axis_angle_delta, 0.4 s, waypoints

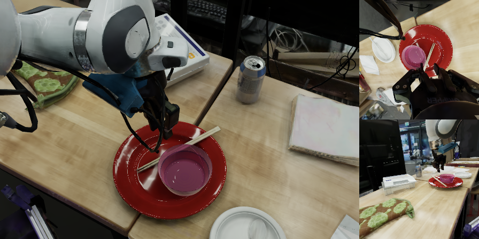R 395 124 119, 2 -24 -97, -9 97 -24, 40. Camera 142 -252 719, 39 48 -78, 78 -63 0

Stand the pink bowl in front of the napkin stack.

position: 0.1 -1.6 -7.4; rotation: -0.41 0.89 -0.18 0.2
